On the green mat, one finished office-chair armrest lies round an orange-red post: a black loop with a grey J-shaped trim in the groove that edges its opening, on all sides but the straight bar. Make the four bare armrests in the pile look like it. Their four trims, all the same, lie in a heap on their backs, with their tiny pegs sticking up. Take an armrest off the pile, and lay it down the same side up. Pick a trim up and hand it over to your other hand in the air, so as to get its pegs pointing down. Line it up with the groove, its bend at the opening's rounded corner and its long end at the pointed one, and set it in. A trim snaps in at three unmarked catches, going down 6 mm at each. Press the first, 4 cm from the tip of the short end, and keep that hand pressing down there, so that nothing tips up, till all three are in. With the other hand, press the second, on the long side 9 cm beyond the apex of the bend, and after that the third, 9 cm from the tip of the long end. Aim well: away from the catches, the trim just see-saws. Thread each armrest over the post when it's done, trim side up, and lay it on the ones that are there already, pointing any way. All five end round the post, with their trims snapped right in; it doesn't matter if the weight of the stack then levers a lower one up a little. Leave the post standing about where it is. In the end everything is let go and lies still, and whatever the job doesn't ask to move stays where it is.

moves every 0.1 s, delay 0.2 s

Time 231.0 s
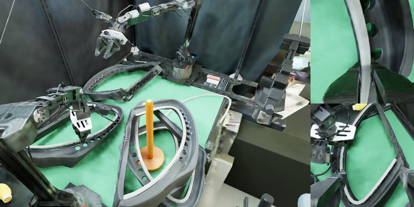C543 R442603442446540426428523565059 L427661374495599486554491416011

L500502498
hold
hold
R498504499500501498460
R496508498501502496460
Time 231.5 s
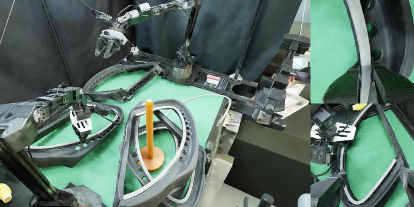C543 R441603442446540426428523565052 L427661374495599486554491416011

R490517496502504491460 L500501500500499500514
R486522493503505488473 L500500500500499500510
R484528489505505485488 L500500500500499500507
R483532486506505484500 L500499500
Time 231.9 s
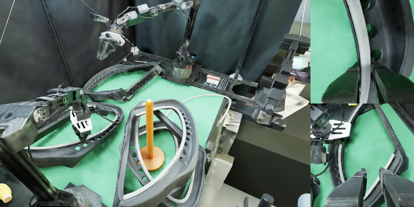C543 R437610442447548431437531571000 L427661374495599486555491417020

R489521488505502490500
R489522489506503489500 L500496501
R485525488506505486500 L500493501
R483531485507506483500 L502487504
